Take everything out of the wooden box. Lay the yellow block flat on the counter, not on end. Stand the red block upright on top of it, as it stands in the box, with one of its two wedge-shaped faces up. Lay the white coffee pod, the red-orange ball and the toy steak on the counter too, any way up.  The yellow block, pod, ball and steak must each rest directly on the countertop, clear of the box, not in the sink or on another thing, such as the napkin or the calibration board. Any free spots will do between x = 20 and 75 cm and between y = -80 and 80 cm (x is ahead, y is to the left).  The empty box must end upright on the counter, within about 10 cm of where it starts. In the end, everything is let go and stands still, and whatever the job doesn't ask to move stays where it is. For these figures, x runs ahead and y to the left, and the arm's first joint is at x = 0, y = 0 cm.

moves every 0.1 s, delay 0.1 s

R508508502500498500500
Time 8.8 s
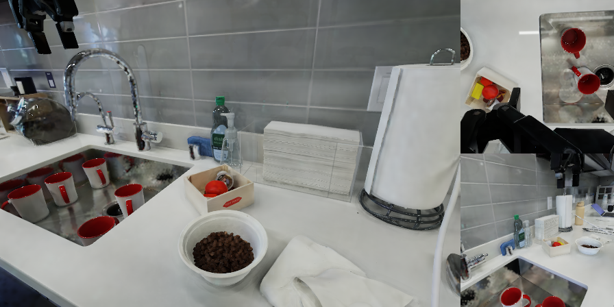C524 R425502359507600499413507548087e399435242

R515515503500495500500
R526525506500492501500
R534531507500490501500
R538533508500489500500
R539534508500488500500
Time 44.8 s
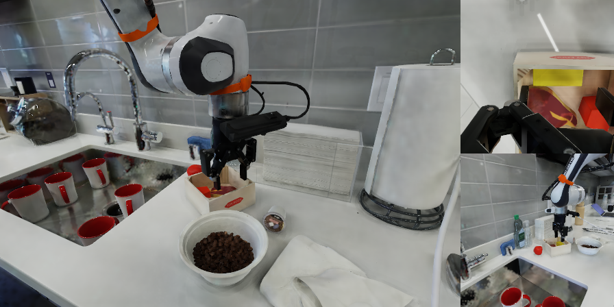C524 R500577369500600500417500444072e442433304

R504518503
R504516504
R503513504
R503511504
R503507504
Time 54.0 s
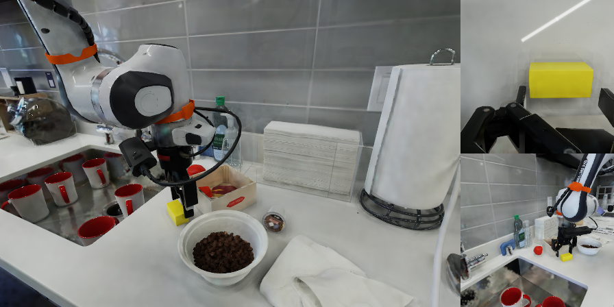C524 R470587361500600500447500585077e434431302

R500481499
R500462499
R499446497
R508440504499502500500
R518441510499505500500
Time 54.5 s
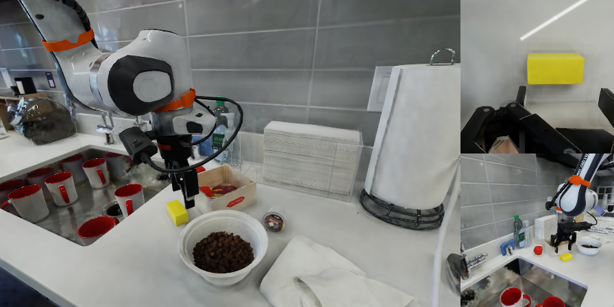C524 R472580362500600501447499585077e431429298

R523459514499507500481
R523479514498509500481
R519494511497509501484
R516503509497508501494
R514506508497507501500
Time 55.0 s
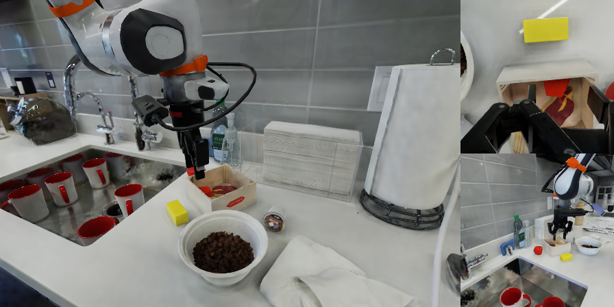C524 R479567368501600503452498588057e427427292

R510505505497505501500
R508507503497504501500
R506508501497504501500
R505509499497504501500
R505510499497504500500
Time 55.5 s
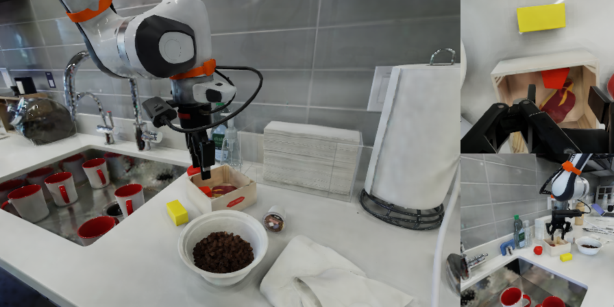C524 R482569371500600502456498590058e431428296

R505511500497504500500
R505509500498503500500
R505506500498502499500
R505504500
R505502500
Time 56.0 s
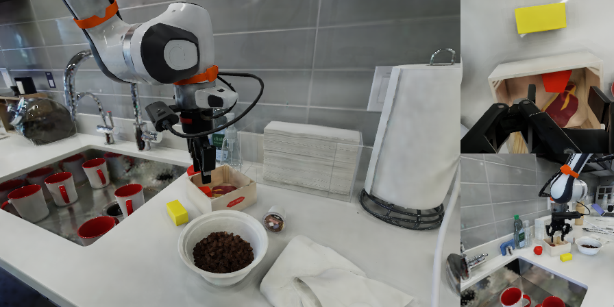C524 R482572371499600501457499590058e433429298

R505502499
R505502499
R504502499
R503501499
hold
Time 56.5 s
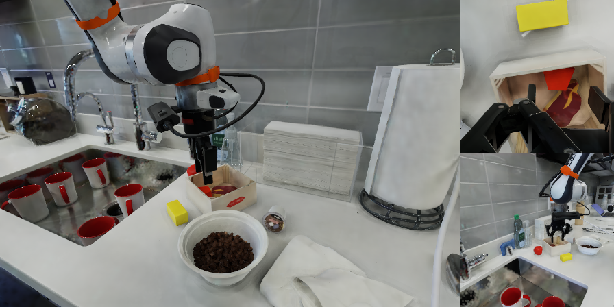C524 R484572371500600500459500591058e433429298

hold
hold
hold
hold
hold
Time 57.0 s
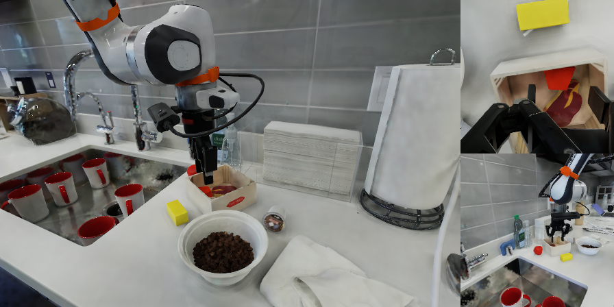C524 R484572371500600500459500591058e434430299

hold
R500509501
R501518503500498500500
R500527503
R500532502
R499530501
R499525501
R500517501
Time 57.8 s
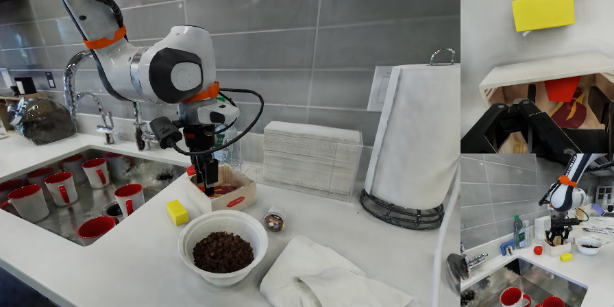C524 R483581371500600500457500590058e437432304

R500511501
R500507501
R500504501
R500503501
R500503500
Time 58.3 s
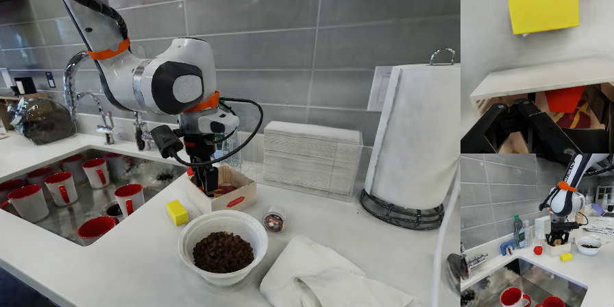C524 R483585371500600500457500590058e440434307

R500502500
hold
R500501500500499500460
R501501500500499500460
R501501500500499500460
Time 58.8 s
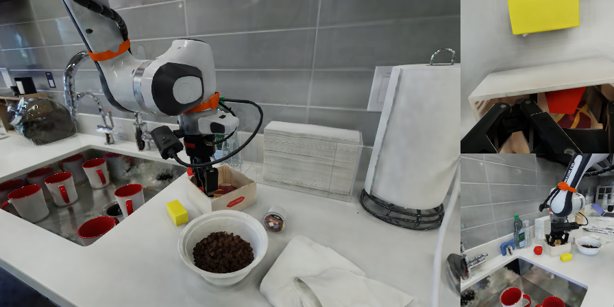C524 R483585371500600500457501590051e440434307

R501501500500500500460
R500501500500500500463
R500501500500500500465
R502491501500500500465
R504481501500500500465
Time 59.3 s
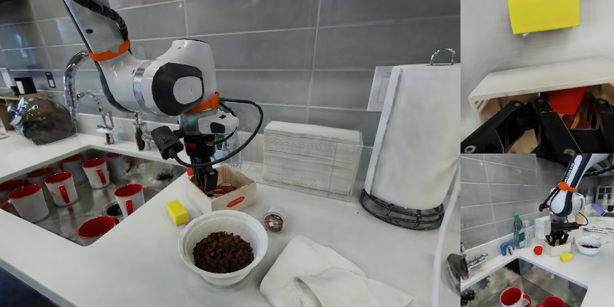C524 R483585371500600500457500590035e439434307

R504465501
R503450499
R500446496
R498447494
R495462492
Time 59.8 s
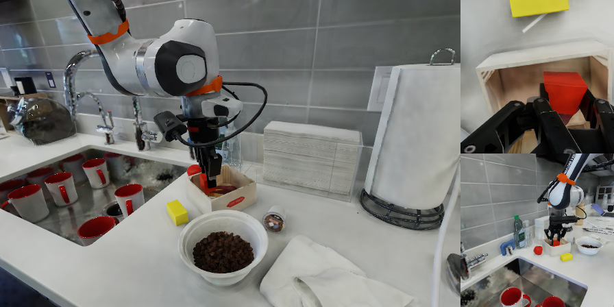C524 R486575374502600500457501590035e437432303

R494477491
R493488491
R492493491499499503490
R492494491499499503490
R493494492499499503490
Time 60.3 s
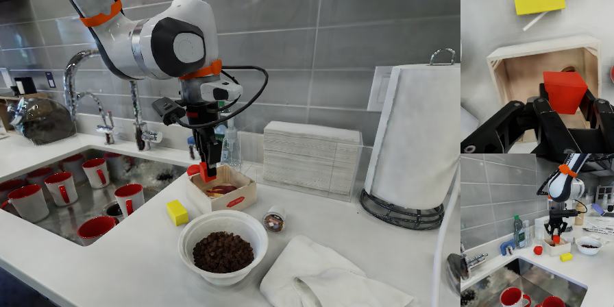C524 R486569373502600500457501590035e433429298

R494494493
R495494495
R497496496
R498498498
hold
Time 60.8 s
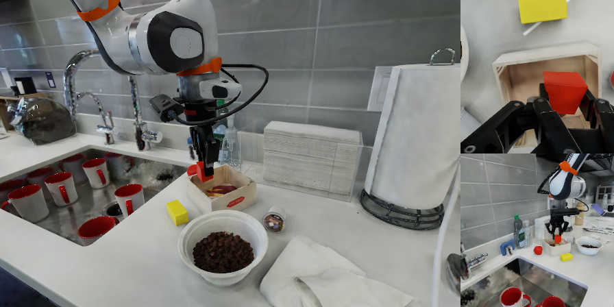C524 R485567372500600500456500590035e432429297

hold
R500501502
R500501502
R500501502
R500501502
hold
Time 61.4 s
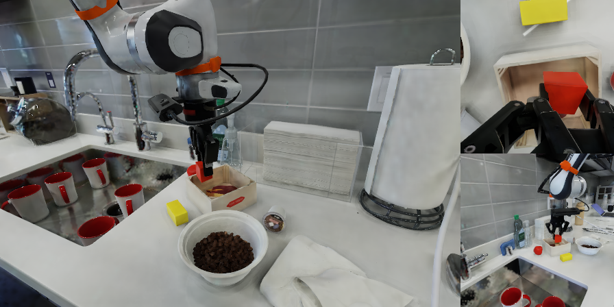C524 R484567371500600500456500590035e431428296

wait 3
R491501494500497500490
R481501486500494500490
R472502478501491500490
R469501475501491499490
R471499476502491498490
R475498480503492498490
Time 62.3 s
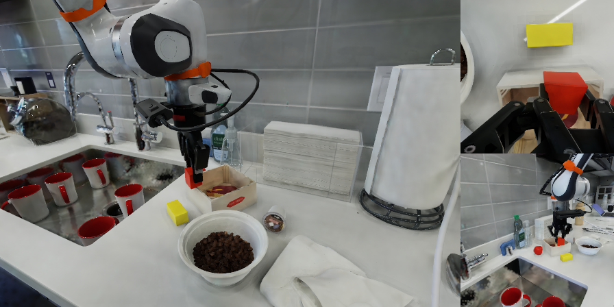C524 R477569366498600498450501586035e429428294

R479497484503493498490
R485501489503495498490
R489504494503497498490
R492506497503498499490
R494508499502498499490
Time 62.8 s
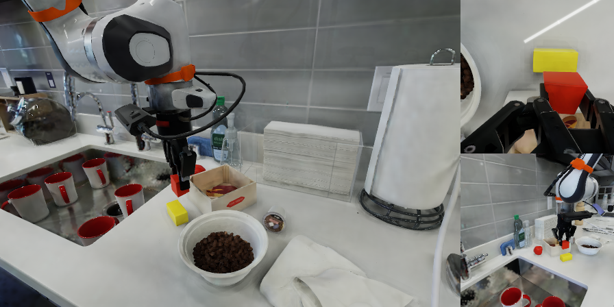C524 R471571361499600498444501583035e425426290

R495508500502498499490
R496509501502498499490
R496509501
R497508502
R498506503
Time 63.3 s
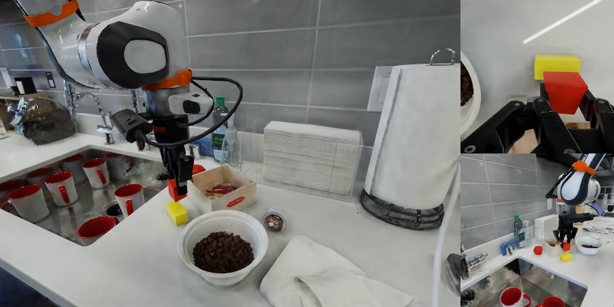C524 R470573359499600498444501583035e425426290

R498505504
R498504505
R498504505
R499503503
R500502502
